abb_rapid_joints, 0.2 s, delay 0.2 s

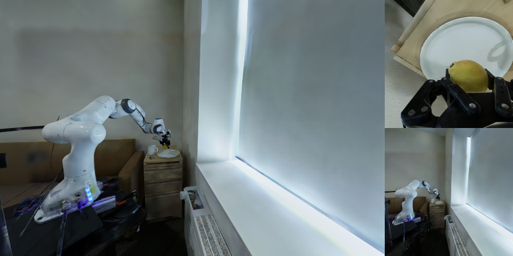R joints 35 55 -20 -78 19 148 3, 764 271 440, 32 5 -95, -12 99 2, 64. Camera -115 -781 835, 78 61 -13, 61 -79 0
MoveAbsJ [35.4,54.7,-19.7,-78.4,19.4,148.4,3.0], vmax, fine, tool0;
g_MoveTo 64.0;

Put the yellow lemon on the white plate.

MoveAbsJ [33.0,67.2,-19.5,-64.6,19.2,147.8,5.6], vmax, fine, tool0;
g_MoveTo 23.4;
